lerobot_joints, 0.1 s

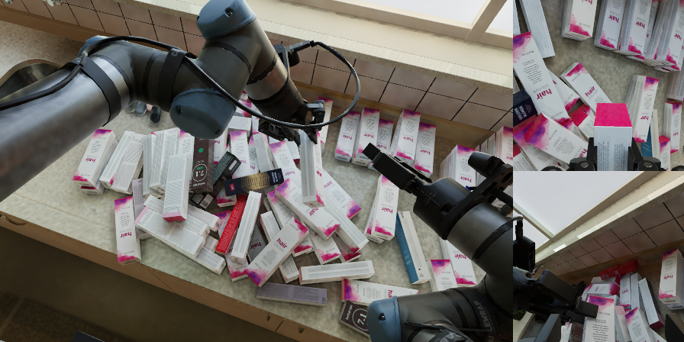R joints -64 -96 -135 31 111 38, 524 -93 304, 66 69 -31, 37 -65 -67, 88. L joints -91 -98 -102 -62 62 -18, 558 41 241, 14 -48 -87, 23 -84 50, 27. Camera 153 11 791, 47 16 -87, 33 -94 1
{"right_j1.pos": -63.9, "right_j2.pos": -95.8, "right_j3.pos": -134.5, "right_j4.pos": 30.6, "right_j5.pos": 110.6, "right_j6.pos": 37.6, "right_grip.pos": 100, "left_j1.pos": -90.5, "left_j2.pos": -98.1, "left_j3.pos": -102.0, "left_j4.pos": -62.4, "left_j5.pos": 62.0, "left_j6.pos": -17.6, "left_grip.pos": 30}

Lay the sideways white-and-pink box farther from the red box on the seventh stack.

{"right_j1.pos": -63.9, "right_j2.pos": -95.8, "right_j3.pos": -134.5, "right_j4.pos": 30.6, "right_j5.pos": 110.6, "right_j6.pos": 37.6, "right_grip.pos": 100, "left_j1.pos": -90.3, "left_j2.pos": -101.0, "left_j3.pos": -97.4, "left_j4.pos": -60.4, "left_j5.pos": 54.2, "left_j6.pos": -22.9, "left_grip.pos": 0}
